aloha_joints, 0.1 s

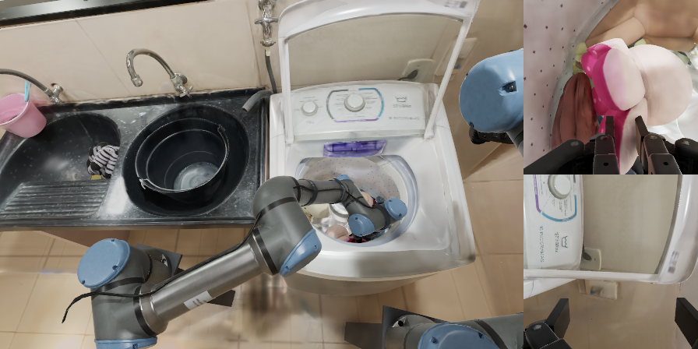R joints -69 -73 -105 -210 -82 94, 484 -374 378, 86 18 -47, 46 9 88, 88. L joints -141 -179 -46 -64 94 192, 356 -252 -377, -15 30 -94, 90 43 0, 19. Camera -3 -102 821, 43 23 -87, 25 -96 -14
[-2.468, -3.117, -0.807, -1.122, 1.642, 3.343, 0.22, -1.208, -1.277, -1.836, -3.668, -1.437, 1.632, 1.00]

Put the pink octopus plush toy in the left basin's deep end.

[-2.469, -3.053, -0.840, -1.222, 1.674, 3.263, 0.00, -1.208, -1.277, -1.836, -3.668, -1.437, 1.632, 1.00]
